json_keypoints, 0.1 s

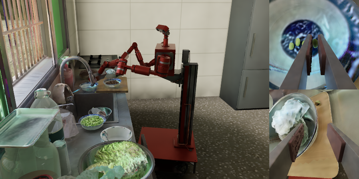R 565 -344 143, 57 37 -73, 10 -92 -39, 35. L 723 52 54, 54 -32 -78, -50 -87 0, 7. Base. Head 31 46. Camera 12 2093 784, 14 -93 -34, -99 -15 0
{"right": {"points": [496.1, -388.5, 230.7, 562.2, -318.4, 154.0, 567.8, -368.7, 132.5]}, "left": {"points": [657.8, 89.9, 147.7, 715.9, 40.2, 54.1, 729.6, 64.0, 54.0]}, "base": [0.0, 0.0, 0.000], "head": [0.549, 0.799]}

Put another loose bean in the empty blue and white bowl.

{"right": {"points": [495.9, -388.3, 230.5, 562.1, -318.8, 153.7, 567.7, -368.4, 132.6]}, "left": {"points": [657.9, 89.8, 147.7, 716.2, 40.6, 54.1, 729.3, 63.5, 54.0]}, "base": [0.0, 0.0, 0.001], "head": [0.548, 0.796]}
